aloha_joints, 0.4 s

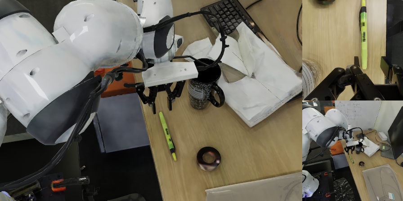R joints -9 30 45 -121 -45 119 -29, 455 238 61, 1 -37 -93, -100 -6 2, 43. Camera 318 -324 1011, 10 53 -84, 98 -19 0
[-0.156, 0.528, 0.792, -2.105, -0.794, 2.078, -0.504, 0.48]

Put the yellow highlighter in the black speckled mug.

[-0.127, 0.580, 0.738, -2.116, -0.858, 2.138, -0.446, 0.48]
